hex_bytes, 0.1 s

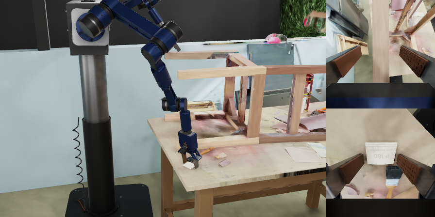R 134 833 1495, 13 98 12, -70 0 72, 66. L 91 385 2097, 57 82 8, 14 0 -99, 75. Base. Camera 842, 0 34 94, 100 0 0

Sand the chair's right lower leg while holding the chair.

7FE80180980080080024F800800800800800800000800800800
